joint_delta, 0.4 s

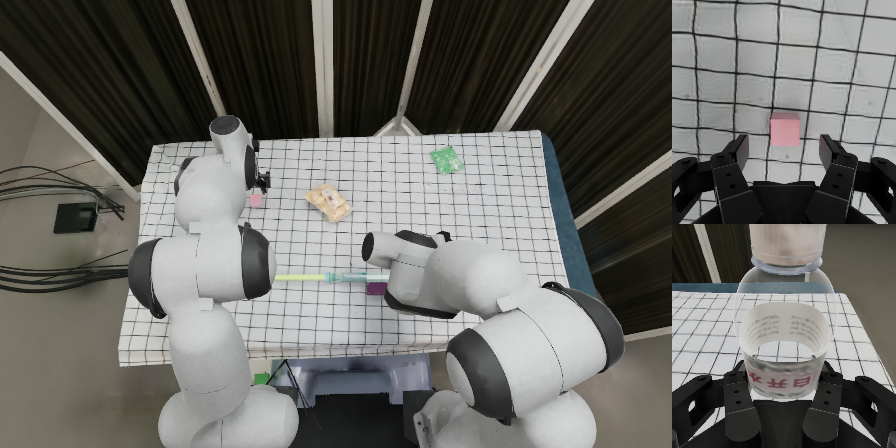R joints 32 8 -11 -147 -60 111 109, 389 -293 129, 5 -86 -51, -100 -5 -1, 49. L joints 1 29 7 -110 -5 139 -39, 623 330 81, 0 0 -100, 9 -100 0, 62. Camera 52 54 1166, 40 1 -92, 3 -100 0

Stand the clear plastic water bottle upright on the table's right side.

R499515500504497505507461 L500500500500500500500501
